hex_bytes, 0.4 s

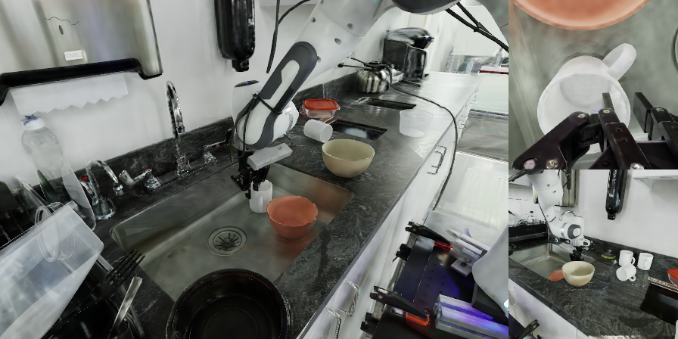R -21 493 725, 0 100 0, -79 1 -61, 25. Camera 570, -1 49 87, 100 3 0

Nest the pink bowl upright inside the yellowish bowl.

8127F28007EF8167E482E
